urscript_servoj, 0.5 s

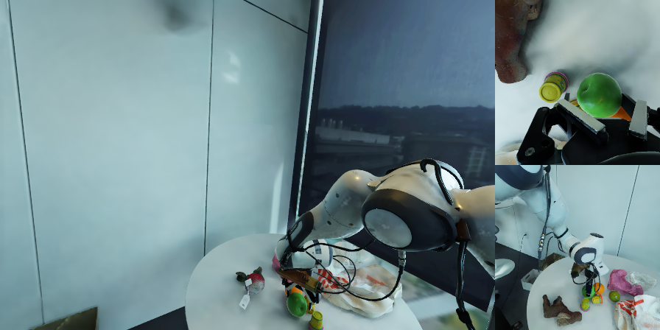R joints 38 43 -30 -113 36 145 39, 591 79 54, -1 -1 -100, 82 57 -1, 89. Camera -5 544 702, 94 -32 -15, -31 -95 8
servoj([0.6712, 0.7465, -0.5266, -1.9646, 0.6328, 2.5325, 0.6765])
rq_move(0)

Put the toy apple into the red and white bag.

servoj([0.6520, 0.8068, -0.5053, -1.9159, 0.6613, 2.5407, 0.7010])
